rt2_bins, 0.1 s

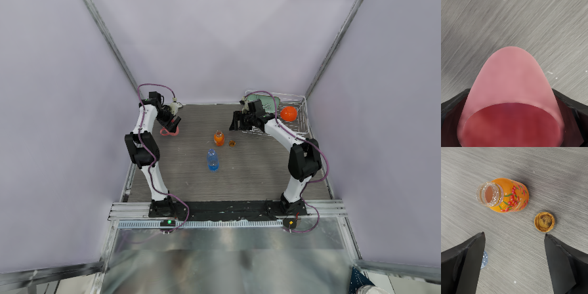R 410 -57 172, 49 58 -65, 36 -82 -45, 62. L 456 321 134, 32 -30 -90, -72 -69 -2, 74. Camera -169 17 958, 50 1 -87, -1 -100 -2

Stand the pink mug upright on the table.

0 125 128 118 121 116 131 91 128 131 119 131 130 128 156
